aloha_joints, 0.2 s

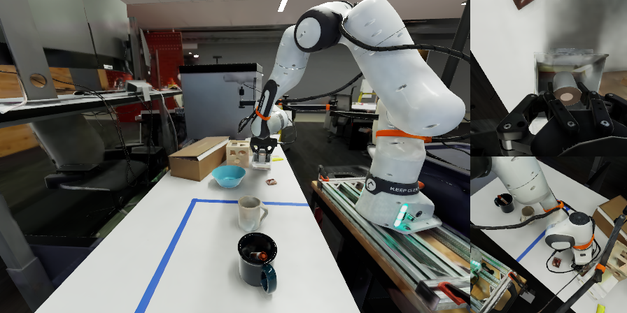R joints -25 34 -31 -127 10 169 45, 287 -528 100, -8 -32 -95, 97 -26 1, 45. Camera 498 482 496, -5 -93 -36, -100 6 -1
[-0.432, 0.597, -0.549, -2.215, 0.172, 2.944, 0.791, 0.51]

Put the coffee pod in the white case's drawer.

[-0.481, 0.696, -0.509, -2.147, 0.188, 2.982, 0.788, 0.06]
